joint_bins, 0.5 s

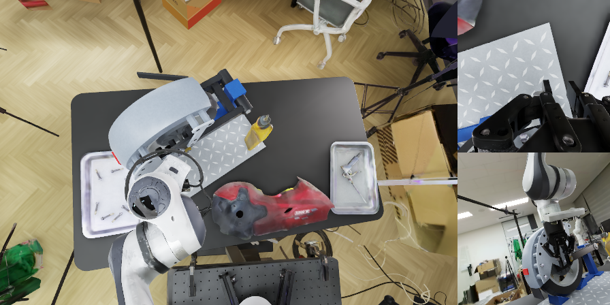R joints 31 11 -5 -134 5 150 14, 480 234 186, 6 3 -100, -13 99 2, 26. Camera 461 135 904, 15 -15 -98, -13 -98 13

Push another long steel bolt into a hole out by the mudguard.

156 148 125 140 124 132 228 75
